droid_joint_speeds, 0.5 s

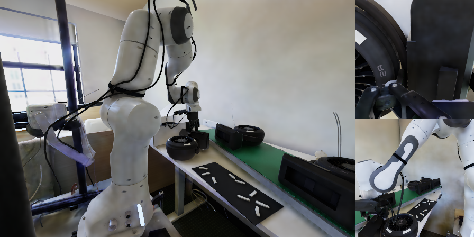R joints 13 14 21 -125 -14 138 109, 466 303 84, 3 -6 -100, 90 44 0, 85. Camera -75 -438 381, 48 85 -20, 87 -49 1

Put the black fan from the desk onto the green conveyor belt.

[0.00, 0.00, 0.00, 0.01, 0.00, -0.02, 0.00, 0.27]
